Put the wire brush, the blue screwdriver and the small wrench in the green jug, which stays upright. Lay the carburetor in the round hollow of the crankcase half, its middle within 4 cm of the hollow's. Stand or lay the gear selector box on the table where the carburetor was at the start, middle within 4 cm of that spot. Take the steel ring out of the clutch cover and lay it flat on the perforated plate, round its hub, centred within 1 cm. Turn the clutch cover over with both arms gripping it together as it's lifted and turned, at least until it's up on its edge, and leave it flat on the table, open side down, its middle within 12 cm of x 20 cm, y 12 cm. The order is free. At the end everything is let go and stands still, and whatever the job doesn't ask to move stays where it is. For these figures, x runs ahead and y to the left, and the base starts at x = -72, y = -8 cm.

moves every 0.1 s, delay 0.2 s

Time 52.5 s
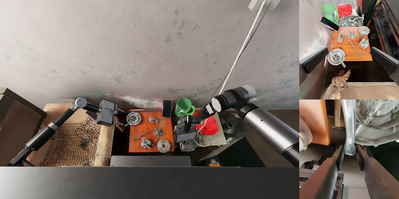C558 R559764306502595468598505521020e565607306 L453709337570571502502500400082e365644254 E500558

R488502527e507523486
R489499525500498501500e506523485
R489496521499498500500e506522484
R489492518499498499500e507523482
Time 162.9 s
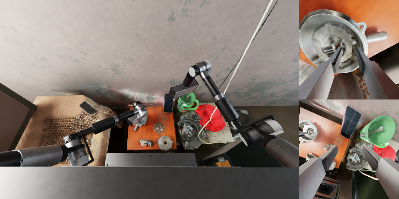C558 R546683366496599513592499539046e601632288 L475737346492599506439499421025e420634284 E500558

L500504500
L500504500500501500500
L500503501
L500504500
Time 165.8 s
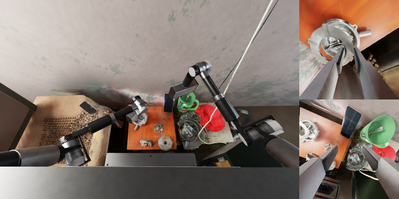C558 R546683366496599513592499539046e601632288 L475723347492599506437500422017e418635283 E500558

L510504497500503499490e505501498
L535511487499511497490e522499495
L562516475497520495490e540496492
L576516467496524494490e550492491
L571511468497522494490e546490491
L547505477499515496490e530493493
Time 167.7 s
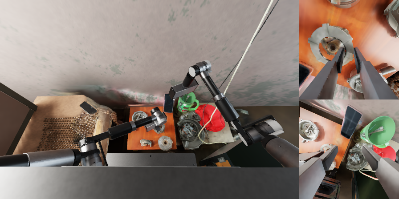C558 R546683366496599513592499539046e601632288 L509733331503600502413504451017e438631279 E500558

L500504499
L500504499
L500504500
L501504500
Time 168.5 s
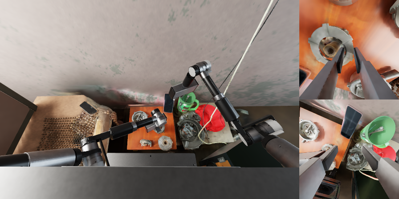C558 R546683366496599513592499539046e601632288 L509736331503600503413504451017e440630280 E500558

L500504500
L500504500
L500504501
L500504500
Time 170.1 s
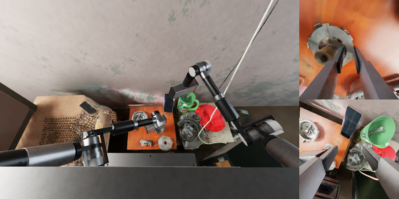C558 R546683366496599513592499539046e601632288 L510742332503600503413504451017e441625286 E500558

L500500500
hold
hold
hold
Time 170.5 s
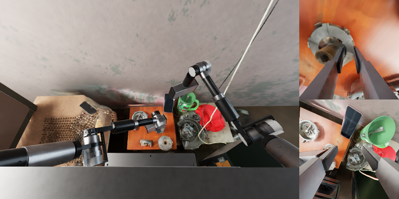C558 R546683366496599513592499539046e601632288 L510742332503600503413504451017e442624287 E500558

hold
L500500500500500499508
hold
L499501500500500500514
Le502503495
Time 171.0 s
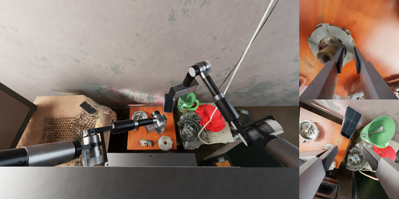C558 R546683366496599513592499539046e601632288 L510742332504600503413505451018e442624287 E500558

L500500500500500500495e501503495
L501500498499500499495
L500500501500501500496
hold
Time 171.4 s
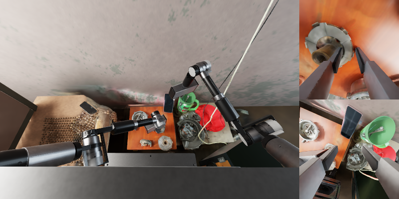C558 R546683366496599513592499539046e601632288 L510742331504600502413505451025e442625286 E500558

hold
hold
hold
hold
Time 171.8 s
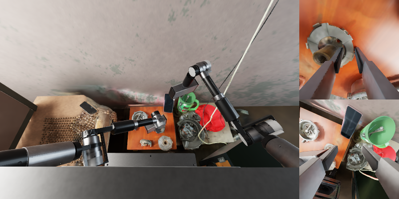C558 R546683366496599513592499539046e601632288 L510742332504600503413504452022e441625286 E500558

L500490500
L500480499
L499472501e485516487
L499467501e489516483
L502473498
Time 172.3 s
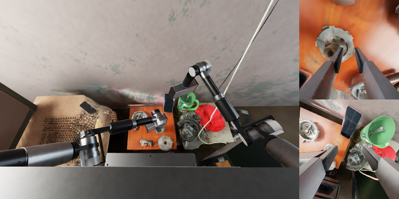C558 R546683366496599513592499539046e601632288 L510734332503600503412504453022e437627285 E500558

L501481499
L500490500
L501498500e502503495
Le502502495
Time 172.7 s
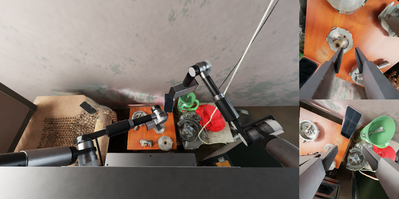C558 R546683366496599513592499539046e601632288 L510725332504600503412505452022e434631282 E500558

hold
hold
hold
hold
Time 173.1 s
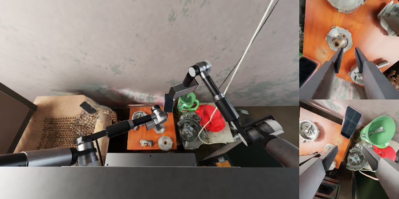C558 R546683366496599513592499539046e601632288 L510725332503600503412504452022e435632281 E500558

hold
L499501500500499500500e499501499
L499502500500497499500e498502498
L498503500500494499500e496504496
L497505499501491498500e494506494
L496507498501489498500e491508492
L494508497501487498500e491509490
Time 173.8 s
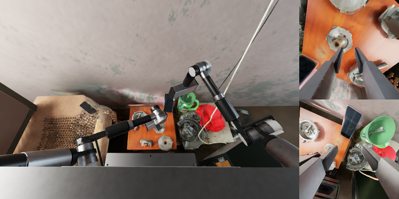C558 R546683366496599513592499539046e601632288 L510726331505600504417507445022e433633279 E500558

L493508498502484497500e489511488
L491509497501482496500e487512486
L490510496501481496500e486512485
L489510497501479496500e486512484
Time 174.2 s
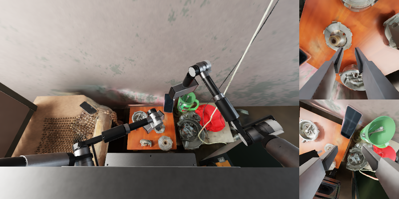C558 R546683366496599513592499539046e601632288 L507729331509599507432511427022e429637274 E500558

L488510496501478495500e484512481
L487509496502477495500e483513480
L485509495501476495500e482512478
L483508495501475494500e481512477
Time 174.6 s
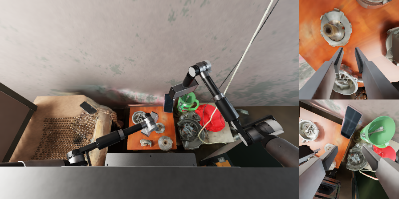C558 R546683366496599513592499539046e601632288 L503732330513598514462518409022e422642267 E500558

L482507496501474493500e480511476
L481507495501474493500e480510475
L480505495501474493500e480509475
L479504494501475492500e480508474
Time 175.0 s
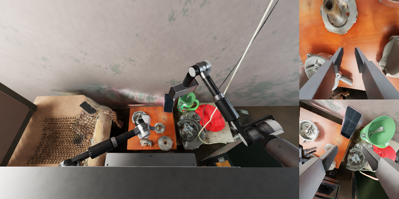C558 R546683366496599513592499539046e601632288 L497734329516597520496521402022e416646259 E500558

L478503495501475492500e480507474
L477502494501476492500e480506475
L479500495501477492500e481505476
L478500495500477492500e482503477
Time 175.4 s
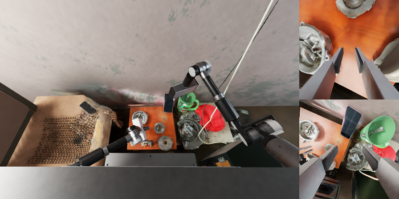C558 R546683366496599513592499539046e601632288 L487735328519594530541520411022e407649247 E500558

L479498495501478491500e483502477
L479497495501480492500e483502477
L480497495500481493500e485501479
L482496496501483492500e485500481
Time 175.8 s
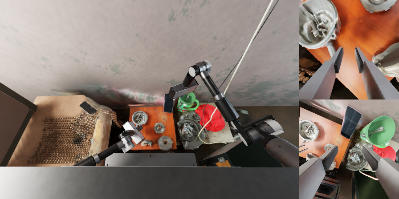C558 R546683366496599513592499539046e601632288 L479734327520591536567514427022e400650239 E500558

L483495496501485493500e485500482
L484496495500486494500e488499484
L487495497501488494500e490499486
L489496497501490495500e491499488
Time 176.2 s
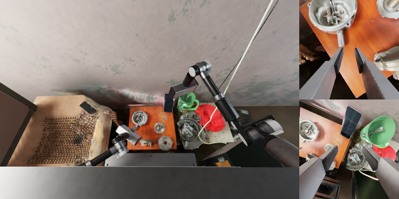C558 R546683366496599513592499539046e601632288 L471731325520588543586505448022e394650231 E500558

L491497497500492496500e493499491
L493498498500495497500e495499494
L496499499500497499500e497500496
L498501499e499500499
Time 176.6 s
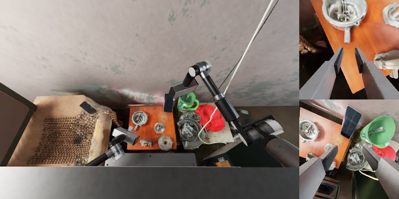C558 R546683366496599513592499539046e601632288 L468730324521586546591500459022e391650227 E500558

hold
hold
hold
hold
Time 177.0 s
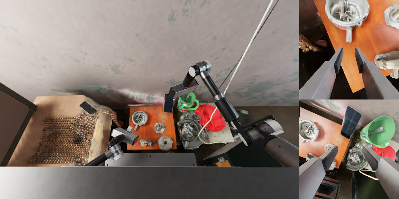C558 R546683366496599513592499539046e600633287 L467730324520586546592500460022e390649226 E500558

R496505500500501500500e497502498
R487519501502506500500e488505493
R475536501504512500500e476510486
R463550496506515499500e465513479
R454556491508515499500e459513473
R443558483509514501500e453512468
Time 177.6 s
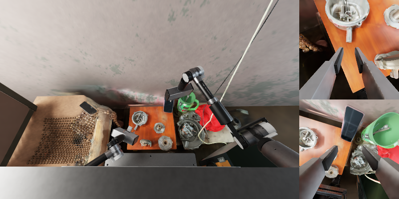C558 R537696367499598520597496523046e592635282 L467729324520586546592500460022e390649226 E500558

R437554476510512502500e451509464
R434547470510509504500e453506463
R433538466510506506500e457503465
R439528466508504506500e463500469
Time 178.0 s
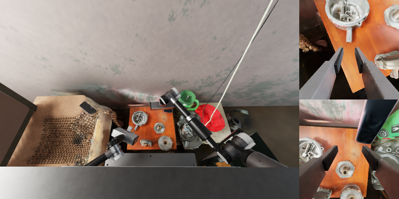C558 R513719360502593536600497503046e574639270 L467729324520586546592500460022e390649226 E500558

R451518471505502505500e471498477
R468509481503500503500e483498486
R487503492e494500494
R498501498
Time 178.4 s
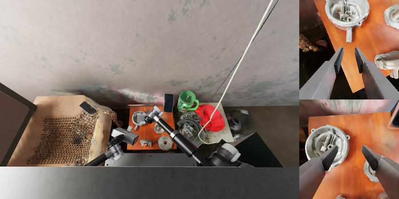C558 R493727350497590544600504499046e562639260 L467729324520586546592500460022e390649226 E500558

hold
hold
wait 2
R500505504500501500484 L502504504500500500513
R500509508500501500484 L504508508500500500513
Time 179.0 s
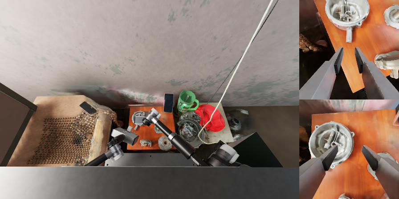C558 R492727349497590544600504499046e560639259 L467729324520586546592500460022e390649227 E500558

R500508509500501500494 L503508509
R499508506 L503508509
R499509503e502497511 L503508508
R500510502e504498511 L503507507
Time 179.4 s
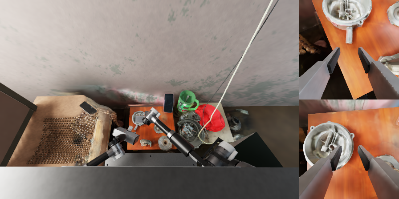C558 R492731351498590544600504498030e559637262 L468733326520587546592500460034e392650229 E500558

R501508504 L503506507
R500504501 L502503504
R500504501 L502503504
R500506502 L502505504
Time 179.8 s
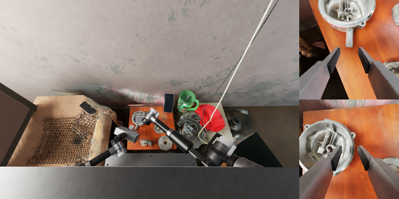C558 R492734352498590544600504497030e559636265 L469736329520587546592500460034e394650232 E500558

R500506501 L502505505
R499504501 L502504504
R500505501e503499507 L501503504
R500504501e503499507 L501503504
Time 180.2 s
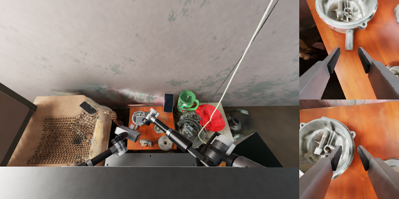C558 R492736353498590544600504497030e558635267 L470737331520587546592500460034e395650233 E500558

R501503503 L501503503
R500502501 L501502502
L501502502
L501503503
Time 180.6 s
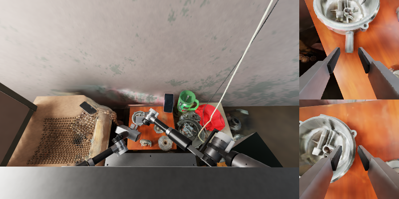C558 R492738353498590544600504497030e558634268 L470738332520587546592500460034e396650235 E500558

L501503503
L501503503
L501503502500501500500
L501503503
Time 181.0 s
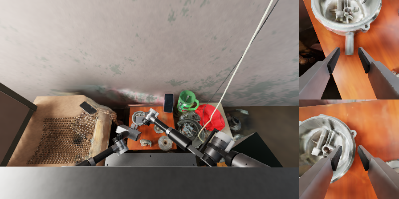C558 R492738353498590544600504497030e558634269 L471739333520587546592500460034e397650236 E500558

Re505501505 L501503503
Re505501505 L502502503
R501500501501499500470 L501502502500500500495
R500501499500500500470 L500501501500500500495
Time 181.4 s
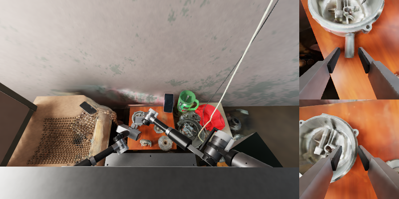C558 R491737353497590544600504497030e558634269 L471741334520587546591500459034e397650237 E500558

R500501499499500500495 L500500500500500500495
R499500500500500501495 L500500500500500500495
R500501500500500500495 L500500500500500500495
L500500500500500500495
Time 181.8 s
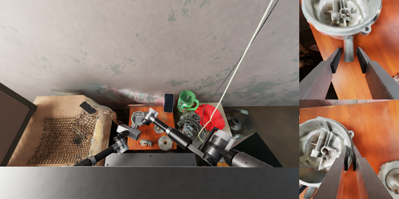C558 R491737353497589545600504498005e558634270 L471741334520587546591500459027e397650237 E500558

L500500500500500500495
L500500500500500500495
L500501500500500500495
L500501500500500500495
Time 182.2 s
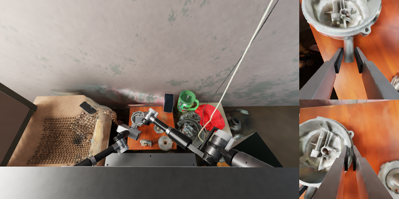C558 R491737353497589545600504498005e558634270 L471741334520587546591500459019e397650237 E500558

L500500500500500500495
L500500500500500500495
L500501500500500500495
R500499500 L500499500500500500508
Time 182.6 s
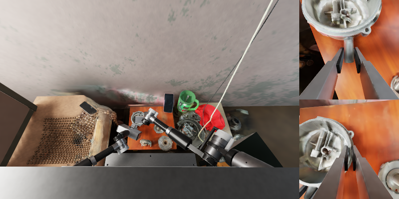C558 R491737353497589545600504498005e558634270 L471741334520587546591500459017e397650237 E500558

R500498500 L500498500
hold
hold
hold
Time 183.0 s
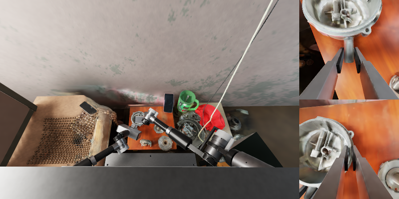C558 R491737353498590544600504497005e559634270 L471741334520587545592500460017e397650237 E500558

hold
R501496498497501502495 L500494499502502499500
R502493495493503503495 L500487498503503499500
R502490494490504505495 L499481496504505498500
R503488493489504506495 L500476496505506497500
R504486492487506507495 L500473497506506497500
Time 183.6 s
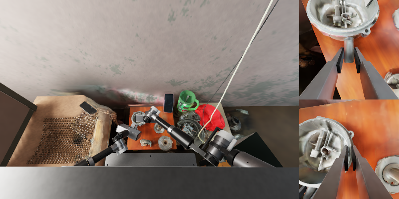C558 R493735351495593535599508493005e562635271 L472735333524585548590499456017e393650235 E500558

R504484491485506508495 L501471497506506497500
R504484491485506509495e516501510 L502471498506507497500
R504485492486507510495e517501510 L502472499506507497500
R505486493487507510495 L502473499506507496500
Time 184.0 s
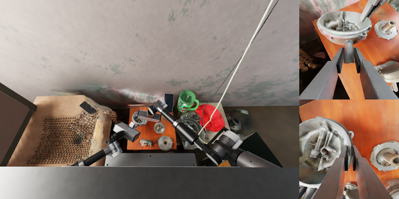C558 R494729346486598515597517480005e566636273 L473723332533579552585499448017e384649232 E500558

R504486491486506510495 L503473500507507496500
R503489492489505508495 L502480500505506497500
R502492495492503507495 L502486500503504498500
R502493495493503506495 L502487501503504498500e494498498
